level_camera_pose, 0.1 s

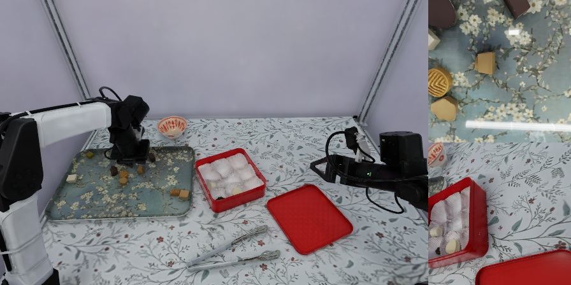R 287 507 468, -51 52 69, 84 48 26, 92. L -256 572 559, -2 97 23, 100 2 0, 38. Camera 667, -2 66 75, 100 3 0
R572627367449552569584548526092 L436643390498597523600502500038

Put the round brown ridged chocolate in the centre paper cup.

R572627367449552569584548527092 L422641396490595530595501531041
